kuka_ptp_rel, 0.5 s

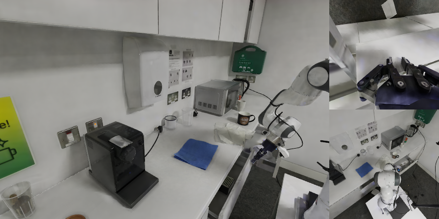R joints -4 11 -38 -152 73 140 -104, 334 -213 -85, 40 34 -85, -2 93 36, 31. Camera 226 789 590, 61 -71 -36, -76 -65 0

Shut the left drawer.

PTP_REL {A1 -0.85, A2 2.47, A3 2.54, A4 2.01, A5 10.12, A6 -1.77, A7 -6.04}
GRIP(30.5)
